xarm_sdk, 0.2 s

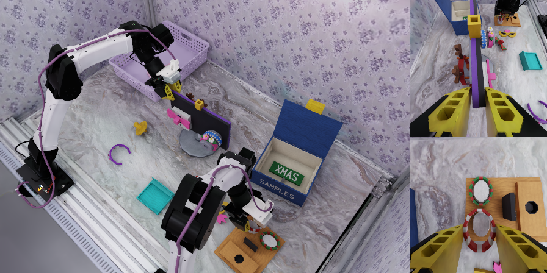R 310 -321 45, 0 -52 -86, -100 0 0, 46. L 430 115 176, 1 -71 -71, -100 -3 2, 18. Camera -68 -481 1057, 42 38 -82, 67 -74 -1
right.set_servo_cartesian([310.2, -320.6, 45.1, -179.7, -31.2, -90.3])
right.set_gripper_position(423)
left.set_servo_cartesian([430.3, 115.4, 176.2, 178.4, -44.9, -87.0])
left.set_gripper_position(167)

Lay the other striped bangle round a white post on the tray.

right.set_servo_cartesian([309.4, -320.7, 43.2, -179.5, -31.6, -90.4])
right.set_gripper_position(15)
left.set_servo_cartesian([430.2, 115.4, 176.1, 178.4, -44.9, -87.2])
left.set_gripper_position(163)
